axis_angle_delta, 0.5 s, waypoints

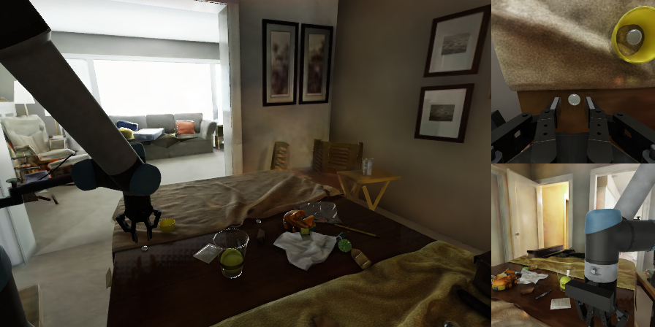R 320 285 49, 0 0 -100, 92 -39 0, 30. Camera 126 -455 478, 63 73 -26, 76 -65 -1

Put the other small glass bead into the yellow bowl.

position: 0.3 -0.1 -2.7; rotation: -0.21 0.26 0.94 0.1; gripper: 3.0
